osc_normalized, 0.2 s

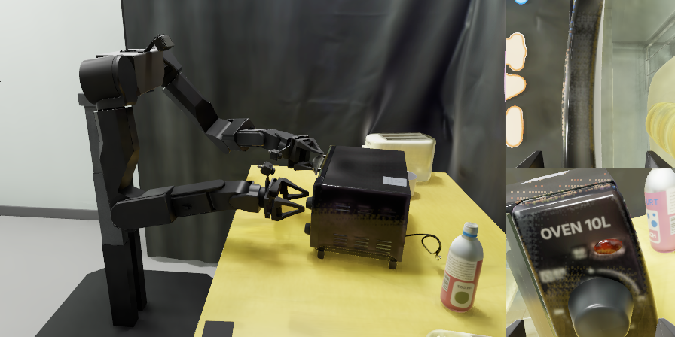R 529 -283 143, 99 -17 2, -16 -96 -21, 65. L 574 -97 192, 70 -71 -8, -11 1 -99, 50. Camera 504 -1269 589, -10 93 -34, 99 10 0

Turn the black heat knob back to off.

[0.055, -0.010, 0.008, -0.003, 0.005, 0.001, -0.17, 0.000, 0.000, 0.000, 0.000, 0.000, 0.000, 0.01]
